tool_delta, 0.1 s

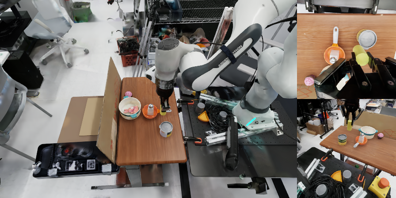R 71 655 477, 2 100 -2, 8 -2 -100, 30. Camera 824, 0 78 63, 100 0 0

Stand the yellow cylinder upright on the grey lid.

R517542530503498495470
